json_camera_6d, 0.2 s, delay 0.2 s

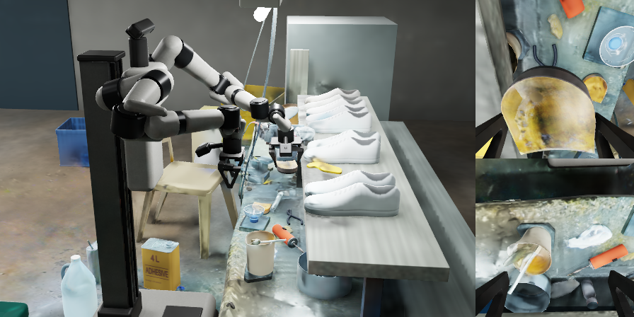R -18 63 1694, -1 94 33, 13 -32 94, 89. L 173 19 1954, 7 91 40, -99 3 11, 73. Camera 928, 0 -94 -34
{"right": {"position": [-0.018, 0.063, 1.694], "rotation": [-0.992, -0.050, 0.115, 0.125, -0.324, 0.938], "gripper": 0.089}, "left": {"position": [0.173, 0.019, 1.954], "rotation": [-0.086, 0.410, -0.908, -0.994, 0.026, 0.106], "gripper": 0.073}}

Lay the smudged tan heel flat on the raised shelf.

{"right": {"position": [-0.018, 0.063, 1.694], "rotation": [-0.992, -0.050, 0.115, 0.125, -0.324, 0.938], "gripper": 0.090}, "left": {"position": [0.255, 0.013, 1.887], "rotation": [-0.091, 0.402, -0.911, -0.993, 0.028, 0.112], "gripper": 0.055}}
